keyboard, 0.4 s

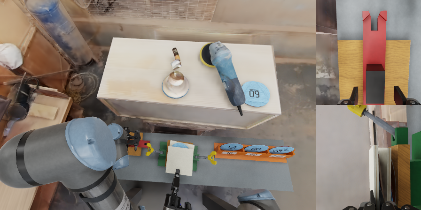R 74 952 -23, 23 7 97, -2 100 -7, 7. L -217 1015 146, 0 100 0, -6 0 -100, 55. Camera 1770, -3 94 35, 100 3 0

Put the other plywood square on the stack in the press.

R> f1 s1 z17
